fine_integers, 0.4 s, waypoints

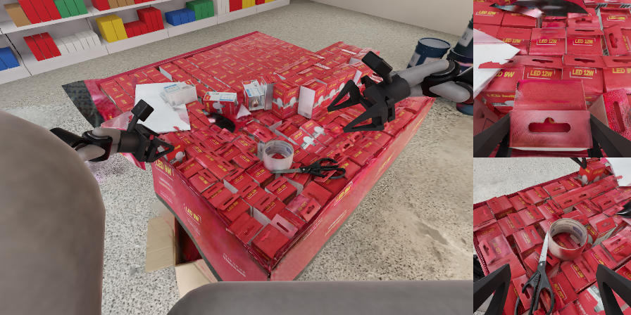R 499 -172 175, -15 86 -50, 99 17 1, 75. L 558 270 44, 53 -64 -56, -74 -67 6, 59. Base. Camera 68 61 500, 69 1 -73, 0 -100 -1
49922,-17161,17452,-14194,-16903,-8282,7532,55785,27042,4425,22538,-9618,11541,5868,0,0,0

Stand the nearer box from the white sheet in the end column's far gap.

50019,-17144,17459,-14166,-16929,-8350,7556,55985,26842,3625,23422,-9998,10386,5682,-3,-1,8
